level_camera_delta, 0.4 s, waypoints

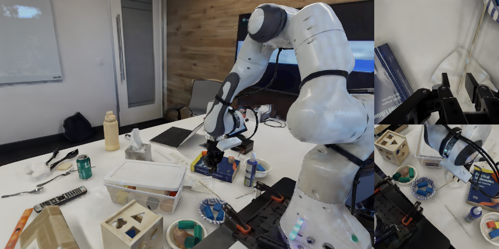R 146 561 884, 2 100 -8, -75 -4 -65, 26. Camera 667, 1 35 94, 100 -4 0

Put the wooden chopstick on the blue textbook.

R494502435500521495501
